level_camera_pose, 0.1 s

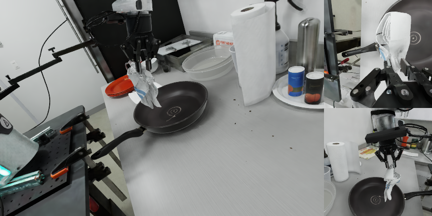R -132 192 578, -28 95 -11, 83 30 47, 24. Camera 429, -18 52 84, 94 34 0
R467548394472595489583530547024

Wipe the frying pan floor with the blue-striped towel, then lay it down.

R464555395476596487583527548000
